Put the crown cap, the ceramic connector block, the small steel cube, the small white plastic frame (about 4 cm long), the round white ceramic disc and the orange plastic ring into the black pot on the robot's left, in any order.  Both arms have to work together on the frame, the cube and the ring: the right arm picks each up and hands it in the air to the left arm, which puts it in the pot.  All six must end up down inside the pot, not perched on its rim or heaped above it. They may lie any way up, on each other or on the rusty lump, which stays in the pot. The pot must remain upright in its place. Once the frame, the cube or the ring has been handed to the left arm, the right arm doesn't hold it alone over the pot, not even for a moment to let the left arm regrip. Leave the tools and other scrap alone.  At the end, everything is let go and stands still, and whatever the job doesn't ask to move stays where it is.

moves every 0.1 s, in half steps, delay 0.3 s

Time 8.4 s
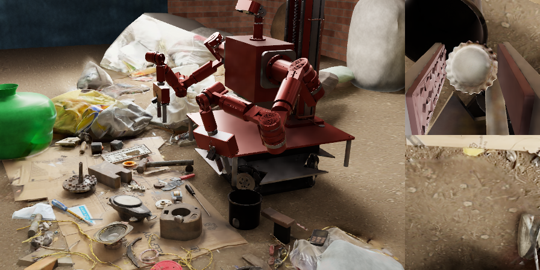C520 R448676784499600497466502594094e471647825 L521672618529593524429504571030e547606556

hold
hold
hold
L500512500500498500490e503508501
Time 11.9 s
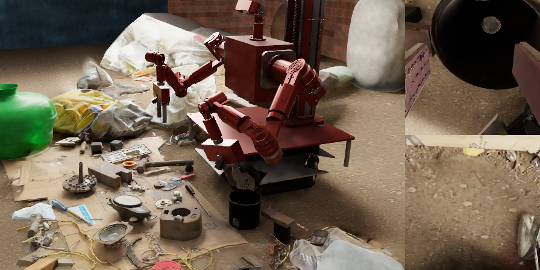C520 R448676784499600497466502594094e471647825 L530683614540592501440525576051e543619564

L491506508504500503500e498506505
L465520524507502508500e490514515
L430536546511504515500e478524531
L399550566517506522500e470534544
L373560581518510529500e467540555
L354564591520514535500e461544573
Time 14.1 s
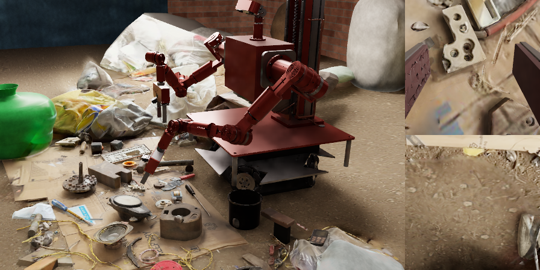C520 R448676784499600497466502594094e471647825 L434713687456587523520485597051e524640631

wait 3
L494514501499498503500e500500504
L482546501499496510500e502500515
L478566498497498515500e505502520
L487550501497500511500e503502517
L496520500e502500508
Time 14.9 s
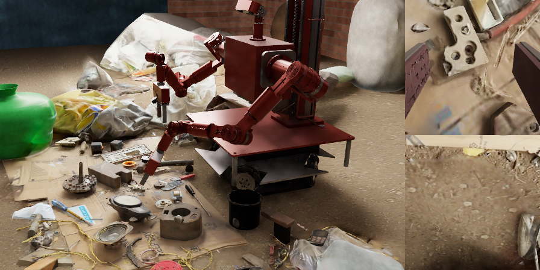C520 R448676784499600497466502594094e471647825 L433716687454586522519485597051e524640632

hold
hold
hold
hold
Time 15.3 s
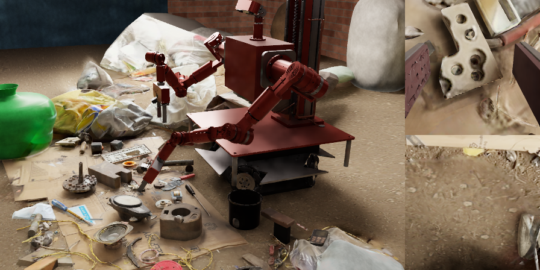C520 R448676784499600497466502594094e471647825 L430723688448583521520487597051e524640635

L502500499
L503500498
L505500497
L505500497e520520507
Le521522513
hold
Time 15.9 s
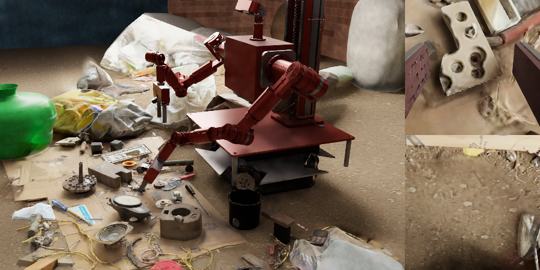C520 R448676784499600497466502594094e471647825 L430723688448583521520487597051e525641635

hold
hold
hold
L500500500500500500460
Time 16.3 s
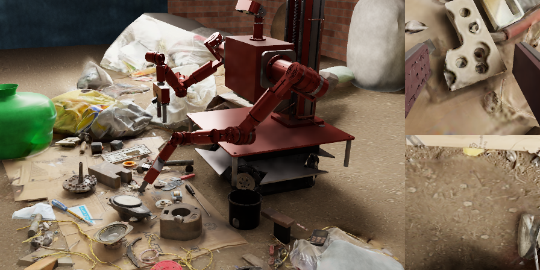C520 R448676784499600497466502594094e471647825 L431724687448583521520488597051e527643636

L500500500500500500460
L500500500500500500462
L500500500500500500462
L500500500500500500462
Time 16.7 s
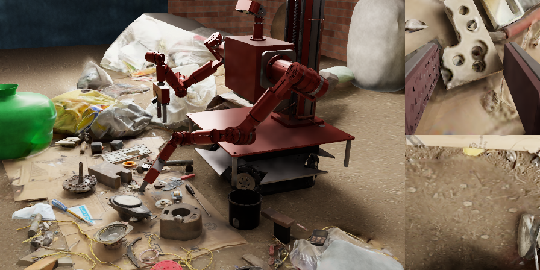C520 R448676784499600497466502594094e471647825 L431724687448583521520488597038e527643636

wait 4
L502494499501500497490e497498490
L511478499502500492490e486488476
L521468500504502486490e480482465
L522474499502502487490e483484473
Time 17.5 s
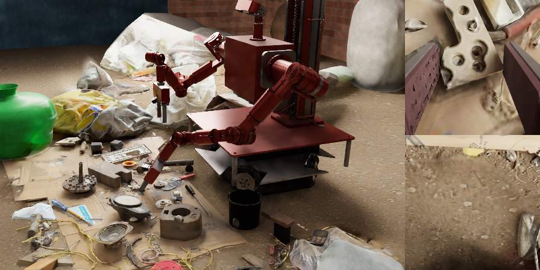C520 R448676784499600497466502594094e471647825 L431724687449583521520487597038e527643635

L510488501e491492489
hold
hold
hold
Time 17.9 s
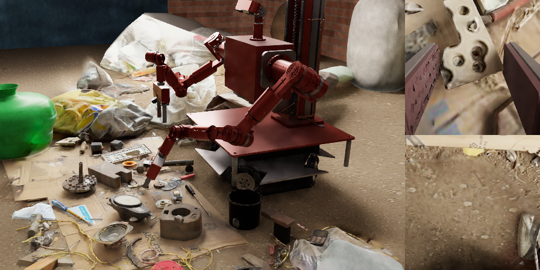C520 R448676784499600497466502594094e471647825 L436719687456587523519484597038e524641631

hold
L502500492502498499490e501500493
L509500474505490493490e501500477
L520500450507480484490e497498458
L532496431511474478490e499496436
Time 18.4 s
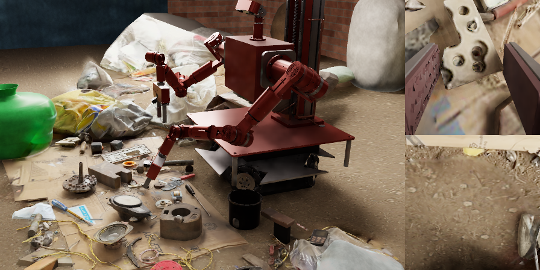C520 R448676784499600497466502594094e471647825 L436719687456587523519484597038e524640629

L547490416512468473490e502494418
L565480411514464467490e507488407
L584472400513464463490e512480395
L602462399511464459490e517472387
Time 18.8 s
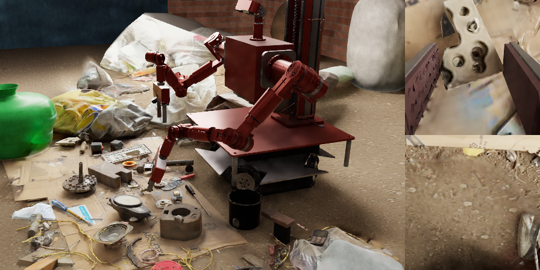C520 R448676784499600497466502594094e471647825 L441718676465591523500475597038e524640619

L620450400508466457490e523462386
L640440398504468454490e532454386
L650428404500472454490e538450392
L659422408496478456490e543444400
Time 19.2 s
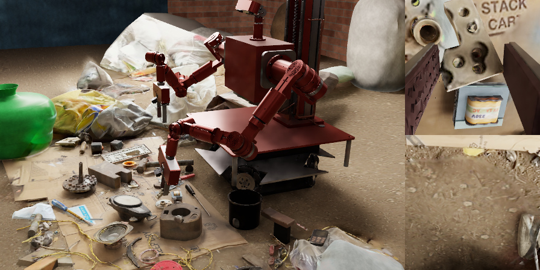C520 R448676784499600497466502594094e471647825 L461711655486596525466471589038e527635596

L659420415493484458490e546444410
L652420419490488462490e545446424
L636426428489490467490e544450436
L616438441490494474490e539458451
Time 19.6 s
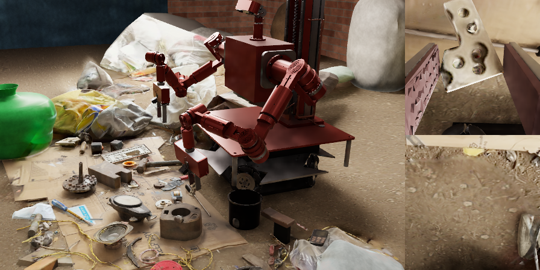C520 R448676784499600497466502594094e471647825 L495695635514596525442488580038e535624574

L588454457492496482490e530468464
L548474475494498490490e517482481
L516490491e504494495
L503498498
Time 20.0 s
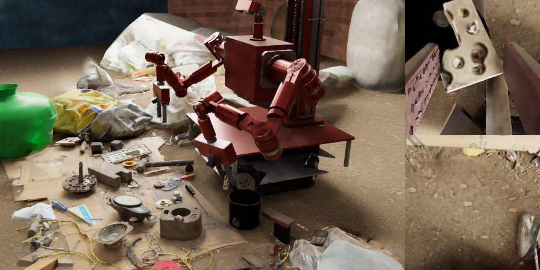C520 R448676784499600497466502594094e471647825 L523681622534592519436508577038e543615561

L500500500
hold
hold
L503514501500496500490e505510502
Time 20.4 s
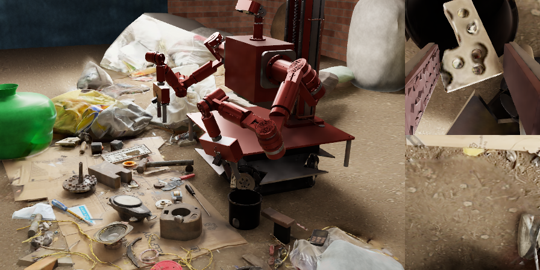C520 R448676784499600497466502594094e471647825 L527679619537591517436511576038e546614559

L509556504497488499490e522538502
L522600506497480499490e540566505
L539624508496476497490e559578506
L551624508495478498490e565576509
L555604508495482498490e560562510
L540566505496490497490e541538507
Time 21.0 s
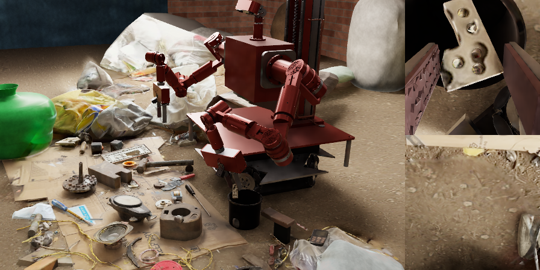C520 R448676784499600497466502594094e471647825 L530693620535591520429513569038e552622560

L517524502e516516505
L503504501
hold
hold
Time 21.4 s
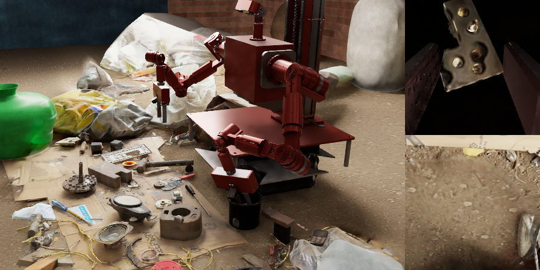C520 R448676784499600497466502594094e471647825 L539712622535591521422516560038e562633562

hold
L500500500500500500514
L500500500500500500510
L500500500500500500506e511518508
Le511518508
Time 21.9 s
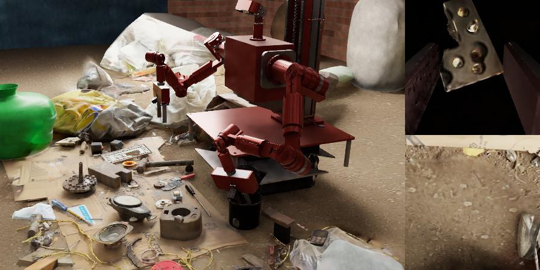C520 R448676784499600497466502594094e471647825 L539712621535591521422516560040e562634562

hold
hold
L493488492e498494497
L482458476500502500500e483464482
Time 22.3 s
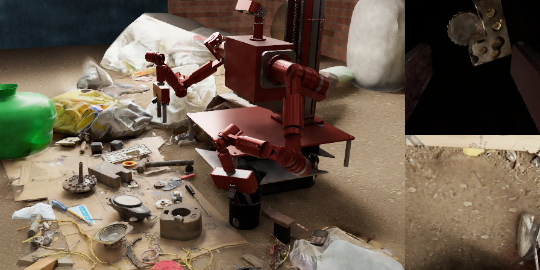C520 R448676784499600497466502594094e471647825 L539712622534592521421516559048e563635562

L473424460500504500500e471432468
L469406453499504498500e470416467
L473410460e474420471
L484440475e487448482
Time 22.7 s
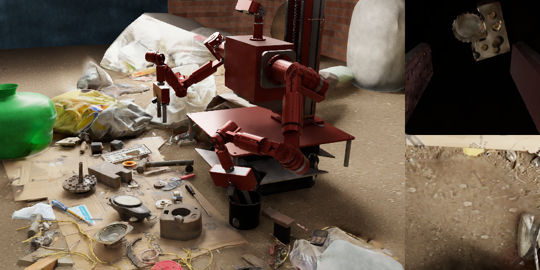C520 R448676784499600497466502594094e471647825 L536706618535591521422516560048e561630560

L494474490e496480493
L499494498
hold
hold
